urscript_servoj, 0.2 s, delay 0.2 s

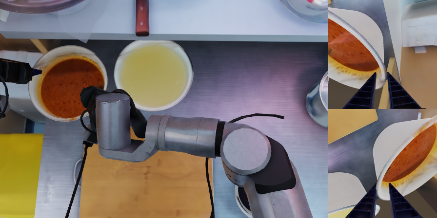R joints -94 -10 83 -71 129 -58 26, 470 178 117, 45 30 -84, 22 87 43, 25. L joints -71 69 -77 -49 -52 -57 116, 528 367 120, 27 -32 -91, 25 94 -26, 24. Camera 195 -4 973, 26 1 -97, 2 -100 0
servoj([-1.6427, -0.1772, 1.4497, -1.2320, 2.2500, -1.0114, 0.4517]) # right
rq_move(193) # right
servoj([-1.2454, 1.2046, -1.3424, -0.8578, -0.9142, -0.9917, 2.0299]) # left
rq_move(195) # left

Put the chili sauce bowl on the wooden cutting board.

servoj([-1.6387, -0.1737, 1.4575, -1.2231, 2.2533, -1.0136, 0.4478]) # right
rq_move(194) # right
servoj([-1.2435, 1.1973, -1.3520, -0.8439, -0.9134, -1.0060, 2.0289]) # left
rq_move(193) # left
